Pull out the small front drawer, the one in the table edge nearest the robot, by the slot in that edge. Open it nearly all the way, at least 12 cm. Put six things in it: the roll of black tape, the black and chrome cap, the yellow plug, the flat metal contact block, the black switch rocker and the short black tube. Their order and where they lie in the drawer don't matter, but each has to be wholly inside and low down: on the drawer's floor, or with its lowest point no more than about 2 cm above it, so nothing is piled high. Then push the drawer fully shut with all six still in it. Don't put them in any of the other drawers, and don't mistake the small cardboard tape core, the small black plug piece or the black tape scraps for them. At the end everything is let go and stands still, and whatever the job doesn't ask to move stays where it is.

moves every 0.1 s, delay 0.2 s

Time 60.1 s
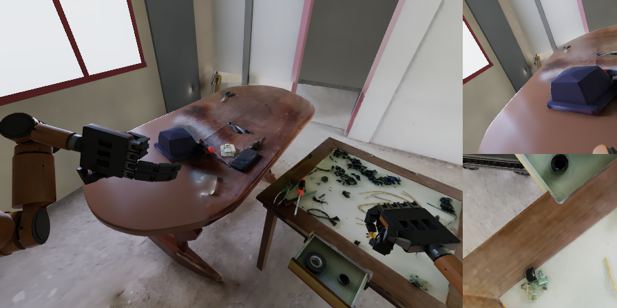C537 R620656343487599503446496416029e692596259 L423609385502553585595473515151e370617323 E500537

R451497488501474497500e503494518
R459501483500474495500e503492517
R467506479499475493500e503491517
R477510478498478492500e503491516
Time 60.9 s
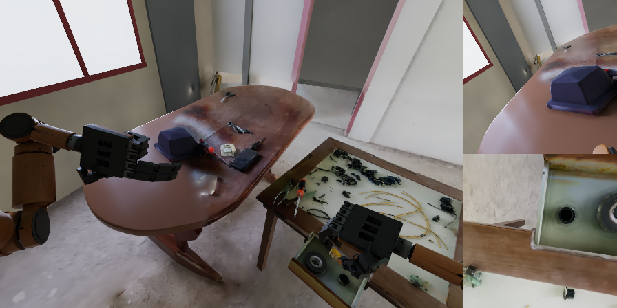C537 R586659329504600494519493402029e695589273 L423609385502553585595473515151e370617323 E500537

R512516488498488488500e501492509
R513515490498490490500e501493508
R515513494499492490500e501494507
R513510496499495492500e501495505
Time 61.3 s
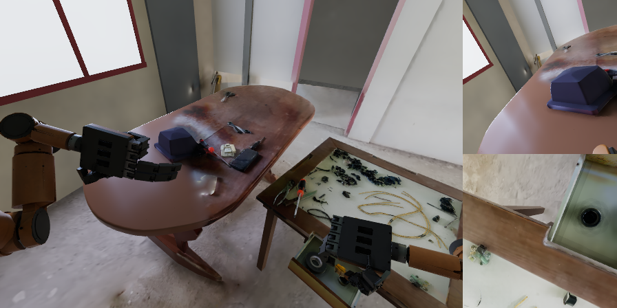C537 R590668321524597492539483409029e696585277 L423609385502553585595473515151e370617322 E500537

R510507497500497494500e500496503
R505504498500498497500e500498502
R502501499e500499501
hold
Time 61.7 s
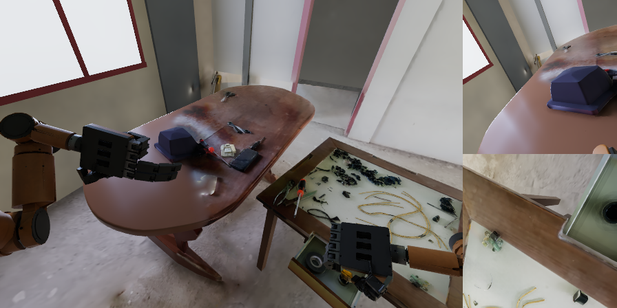C537 R595671319533594493542478412029e696583279 L423609385502553585595473515151e370617322 E500537

hold
hold
hold
R500512501e497506502
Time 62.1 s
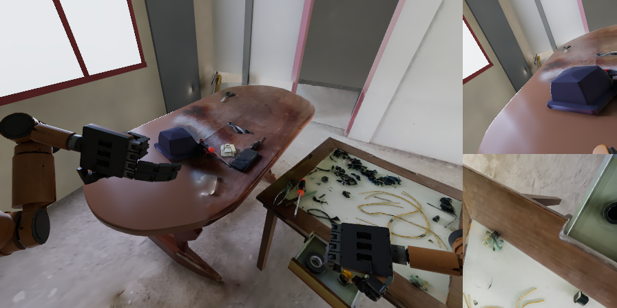C537 R595671319533594493542479412029e696584280 L423609385502553585595473515151e370617323 E500537

R501538502500501500500e490518508
R500553501e485525513
R498542498500499500500e487519511
R498518498e494509505
R500502500
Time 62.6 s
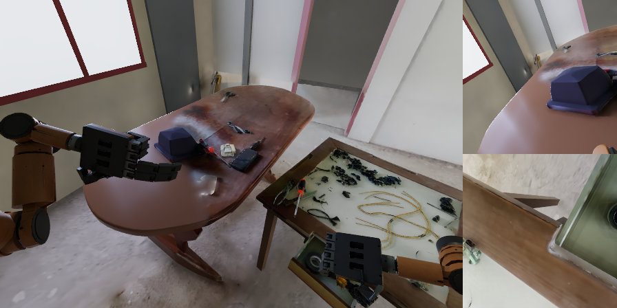C537 R595689319533594493542478412029e692590283 L423609385502553585595473515151e370617322 E500537

hold
hold
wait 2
R500500500500500500522
R500500500500500500522
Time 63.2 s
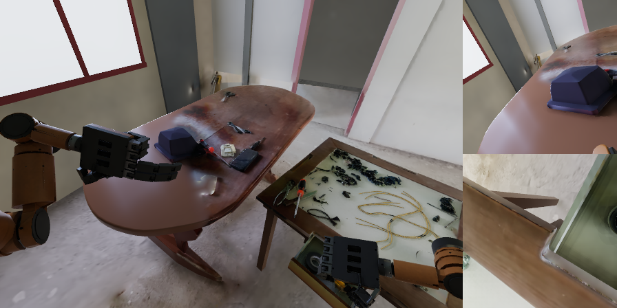C537 R595689319533594493542479412029e691592284 L423609385502553585595473515151e370617322 E500537

R500500500500500500507
hold
hold
hold
